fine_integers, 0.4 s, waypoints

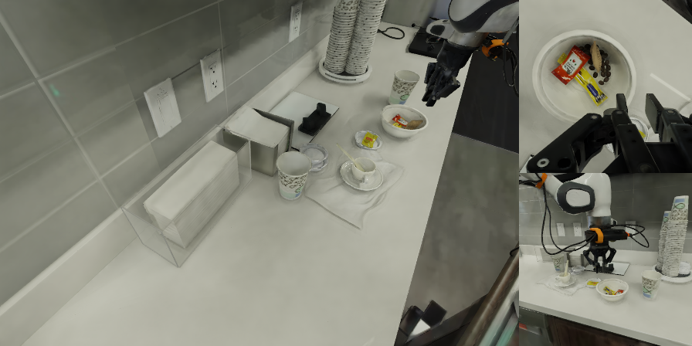R 497 -259 155, 1 6 -100, -77 64 3, 25. Camera 278 593 606, 51 -45 -73, -65 -76 1
49665,-25861,15454,-13191,28089,706,2486

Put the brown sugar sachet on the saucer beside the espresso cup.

52005,-29236,10419,-16490,26819,43,2487
